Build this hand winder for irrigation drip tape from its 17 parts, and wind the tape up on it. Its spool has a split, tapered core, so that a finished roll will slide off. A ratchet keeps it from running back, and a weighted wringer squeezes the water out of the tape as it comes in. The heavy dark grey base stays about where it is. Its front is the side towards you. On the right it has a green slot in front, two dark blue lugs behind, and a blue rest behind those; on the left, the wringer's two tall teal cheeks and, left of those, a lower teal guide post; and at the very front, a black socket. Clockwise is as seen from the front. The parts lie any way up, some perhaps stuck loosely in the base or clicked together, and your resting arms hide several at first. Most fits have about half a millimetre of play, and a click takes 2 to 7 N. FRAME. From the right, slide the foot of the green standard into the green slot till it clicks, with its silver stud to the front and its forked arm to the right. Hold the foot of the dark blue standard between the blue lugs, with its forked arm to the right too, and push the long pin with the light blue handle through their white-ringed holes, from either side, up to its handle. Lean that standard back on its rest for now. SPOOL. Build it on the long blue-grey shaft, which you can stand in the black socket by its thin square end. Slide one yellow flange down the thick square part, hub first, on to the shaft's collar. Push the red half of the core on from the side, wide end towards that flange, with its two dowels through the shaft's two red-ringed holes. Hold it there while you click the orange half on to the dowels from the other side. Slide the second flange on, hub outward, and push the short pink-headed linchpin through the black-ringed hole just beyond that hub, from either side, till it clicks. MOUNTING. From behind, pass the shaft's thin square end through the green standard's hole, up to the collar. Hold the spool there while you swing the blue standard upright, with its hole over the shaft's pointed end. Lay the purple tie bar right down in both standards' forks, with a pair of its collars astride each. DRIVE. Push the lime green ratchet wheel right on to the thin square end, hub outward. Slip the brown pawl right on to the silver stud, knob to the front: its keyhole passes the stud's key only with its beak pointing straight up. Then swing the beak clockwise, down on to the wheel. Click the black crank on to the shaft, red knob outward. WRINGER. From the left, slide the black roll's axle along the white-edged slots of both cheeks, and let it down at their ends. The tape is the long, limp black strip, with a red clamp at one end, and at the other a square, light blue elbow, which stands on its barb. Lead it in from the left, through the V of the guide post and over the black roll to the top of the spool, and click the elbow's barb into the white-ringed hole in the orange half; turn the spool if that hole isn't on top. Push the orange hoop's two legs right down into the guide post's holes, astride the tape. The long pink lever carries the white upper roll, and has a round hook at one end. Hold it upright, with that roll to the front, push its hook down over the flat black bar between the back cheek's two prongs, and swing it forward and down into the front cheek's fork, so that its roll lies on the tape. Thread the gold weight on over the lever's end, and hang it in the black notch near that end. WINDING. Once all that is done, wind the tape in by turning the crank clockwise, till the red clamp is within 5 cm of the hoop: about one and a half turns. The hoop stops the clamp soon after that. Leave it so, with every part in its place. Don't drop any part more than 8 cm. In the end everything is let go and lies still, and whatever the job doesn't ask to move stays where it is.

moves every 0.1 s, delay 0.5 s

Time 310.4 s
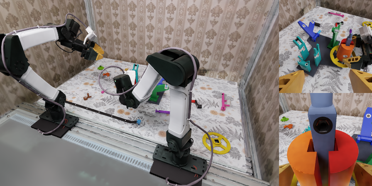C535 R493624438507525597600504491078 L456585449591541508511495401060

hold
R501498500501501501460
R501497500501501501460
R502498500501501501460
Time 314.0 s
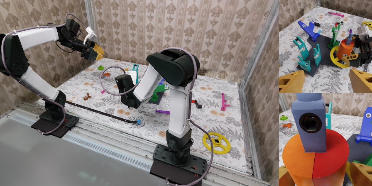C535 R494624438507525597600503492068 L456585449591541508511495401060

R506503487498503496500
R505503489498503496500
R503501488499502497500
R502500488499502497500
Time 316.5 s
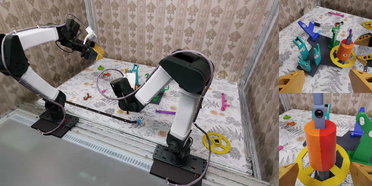C535 R494621425508525597600503491068 L456585449591541508511495401060

R537499506493512497500
R539498511493513498495
R539497513492512499495
R542496514491513500500
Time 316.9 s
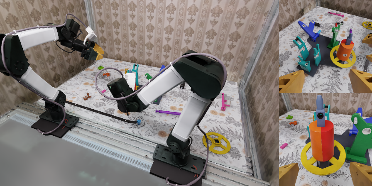C535 R494617417507526596600503492068 L456585449591541508511495401060

R543495511491513502500
R542497508491512502500
R542499506490512503500
R543500503490512503500
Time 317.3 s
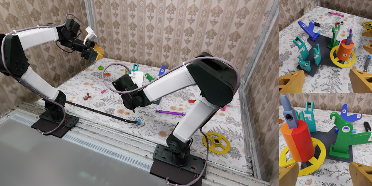C535 R506617418519532593598500480065 L456585449591541508511495401060

R542499500490512504500
R540499498491512505500
R540500495491513505500
R540500492491513506500
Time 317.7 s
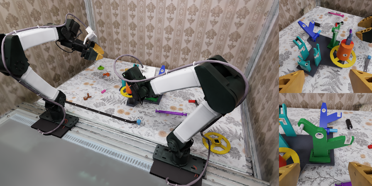C535 R522615421534538586593500464064 L456585449591541508511495401060

R538501491491512506500
R538500487492513507500
R537500485492513507500
R532501485492512507500
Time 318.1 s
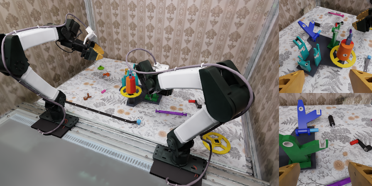C535 R537614421545545577586499449064 L456585449591541508511495401060

R532501482493513508500
R532501479493514508500
R528500480494513508500
R527500477494513509500
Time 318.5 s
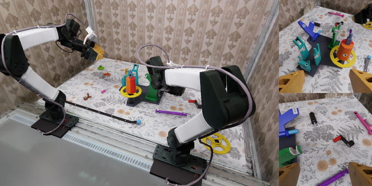C535 R551615417555552565577499436064 L456585449591541508511495401060

R527500474494514510500
R522501477495512509500
R520502474495513509500
R519505471495514510500
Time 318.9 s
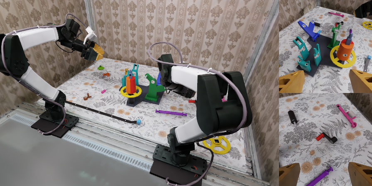C535 R562615411561559552566499424064 L456585449591541508511495401060

R517504475496513509500
R516504472496515510500
R515505469497516511500
R511504476498513509500
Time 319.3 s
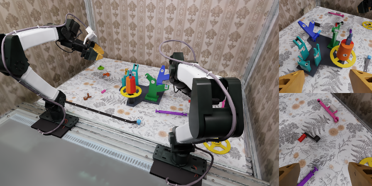C535 R571615403565565540553499415064 L456585449591541508511495401060

R509507472499514510500
R508512470499515511500
R510519465500519512500
R509526463501520512500
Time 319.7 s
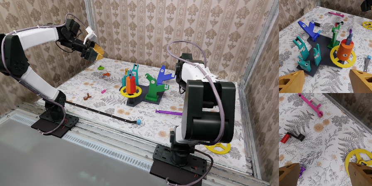C535 R578617394565571527539499408064 L456585449591541508511495401060

R503536466500518513500
R500540469499517512500
R498536476500513511500
R497533484501510508500
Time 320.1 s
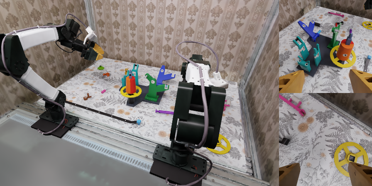C535 R583618384563576516522502402064 L456585449591541508511495401060

R499527491502507506500
R499524496502505504500
R500520497502504504500
R501514500502503503500
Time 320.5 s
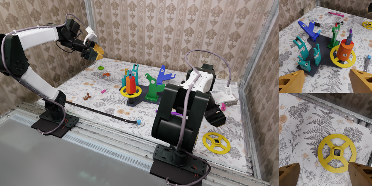C535 R585628372558582502501501400064 L456585449591541508511495401060

R501512500502502503500
R500512501502502502500
R499514499501502503500
R499513499
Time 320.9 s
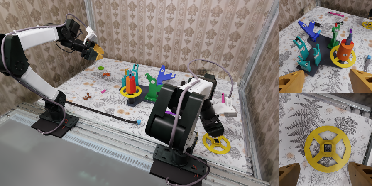C535 R584636367553584496493500400064 L456585449591541508511495401060

R499511499
R499512498500501503500
R498511498499501503500
R499508499
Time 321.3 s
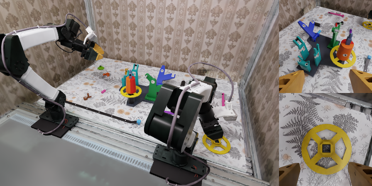C535 R584639367553585496491500400064 L456585449591541508511495401060

R499506500
R499506500
R499506500
R499506500
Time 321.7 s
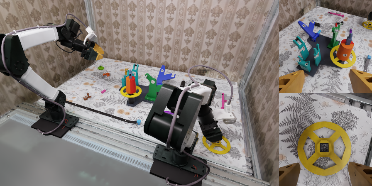C535 R583642366552585495490500400064 L456585449591541508511495401060

R499504501
R500503501
R500502500
hold
hold
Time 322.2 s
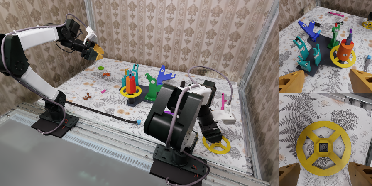C535 R583642366552585495490500400064 L456585449591541508511495401060

hold
hold
R501502501
R503504502501499500500
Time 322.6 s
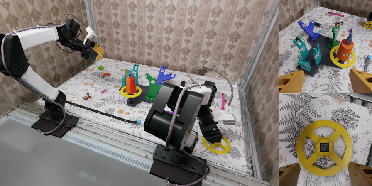C535 R583643366551586495489500401064 L456585449591541508511495401060

R505506503
R505505503
R505504504
R505505504
R505504503
R505505503
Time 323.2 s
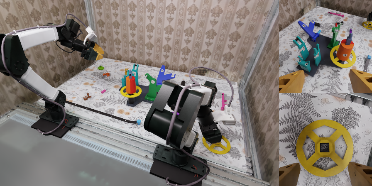C535 R584644366550586495489501401064 L456585449591541508511495401060

R506505503
R505504503
R505504502
R506504503499497499500
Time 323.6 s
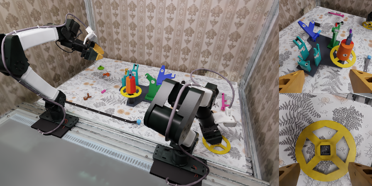C535 R585646366550586495488501401064 L456585449591541508511495401060

R505505502
R506505502
R506506501
R505504502
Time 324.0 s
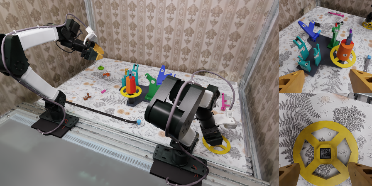C535 R586648366550587495488501401064 L456585449591541508511495401060

R506504503
R506504503
R505504502
R505504502
